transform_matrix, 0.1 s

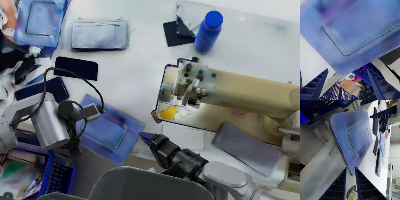R 265 36 22, 28 78 -56, 42 43 80, 20. L 224 246 18, 3 -3 -100, -75 -66 0, 87. Camera 139 -15 1134, 21 5 -98, 21 -98 0
right matrix: -0.863 0.417 0.284 0.265 0.462 0.426 0.778 0.036 0.203 0.803 -0.561 0.022; gripper: 0.020
left matrix: 0.664 -0.747 0.027 0.224 -0.746 -0.665 -0.027 0.246 0.038 -0.002 -0.999 0.018; gripper: 0.087

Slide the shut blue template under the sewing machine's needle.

right matrix: -0.781 0.507 0.364 0.264 0.579 0.370 0.727 0.040 0.233 0.779 -0.582 0.022
left matrix: 0.670 -0.742 0.020 0.223 -0.742 -0.670 -0.027 0.245 0.034 0.003 -0.999 0.017; gripper: 0.088
